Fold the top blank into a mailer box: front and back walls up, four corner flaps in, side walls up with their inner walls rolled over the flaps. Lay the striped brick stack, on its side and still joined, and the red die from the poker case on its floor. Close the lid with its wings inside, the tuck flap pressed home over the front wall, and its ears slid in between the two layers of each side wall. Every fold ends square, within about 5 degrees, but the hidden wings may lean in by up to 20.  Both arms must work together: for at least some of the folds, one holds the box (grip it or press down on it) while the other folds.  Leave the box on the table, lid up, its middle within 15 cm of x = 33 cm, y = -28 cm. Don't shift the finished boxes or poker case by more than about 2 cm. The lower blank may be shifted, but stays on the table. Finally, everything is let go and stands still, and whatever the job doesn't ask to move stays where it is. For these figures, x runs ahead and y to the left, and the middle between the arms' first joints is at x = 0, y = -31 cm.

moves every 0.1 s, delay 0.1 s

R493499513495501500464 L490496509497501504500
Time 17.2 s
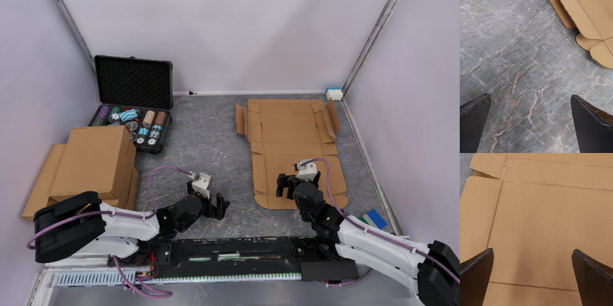C557 R559699351493533594600498508085 L494704335556538574583474450084

R486497526490501500464 L479492519494502508500
R479493535488501501474 L474487525493503509500
R472481544491502506500 L477482525492506511500
R468477546492501508500 L480486520490510513500
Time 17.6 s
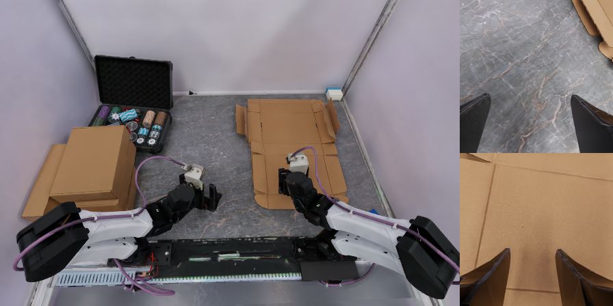C557 R557703355498548588599491507050 L485702342550543575586476456084

R471478543492502508500 L480490516489511514500
R473485541489502505500 L477489516489511514500
R476491538486502504500 L477487516490512513500
R478493536486502503500 L478486517490511512500
